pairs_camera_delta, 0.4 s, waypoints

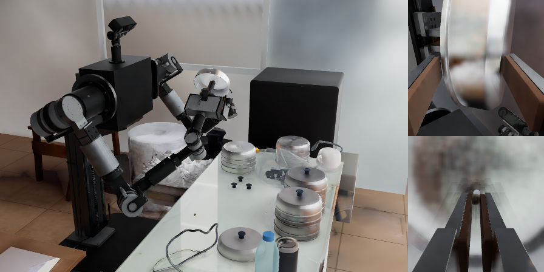R 34 -220 1964, 28 -80 54, 94 12 -31, 5. L 53 -184 2032, -29 -27 -92, 19 -96 22, 42. Camera 852, 0 -94 -34

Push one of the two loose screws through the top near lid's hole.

R: position x=+1 y=-3 z=+2 rotation rx=+0.0 ry=+0.0 rz=+0.0 grip=-3 | L: position x=+0 y=+0 z=+0 grip=-42
